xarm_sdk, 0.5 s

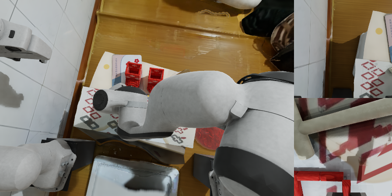R 269 72 27, 16 -30 -94, 87 49 0, 6. L 331 408 313, 2 -1 -100, 3 -100 1, 78. Camera 114 -10 806, 25 3 -97, 11 -99 0
right.set_servo_cartesian([269.0, 71.8, 27.3, -179.9, 19.9, 119.3])
right.set_gripper_position(65)
left.set_servo_cartesian([331.2, 407.6, 313.0, 179.3, -1.3, 1.7])
left.set_gripper_position(850)

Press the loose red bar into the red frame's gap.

right.set_servo_cartesian([270.2, 73.7, 12.0, -179.8, 20.0, 119.2])
right.set_gripper_position(0)
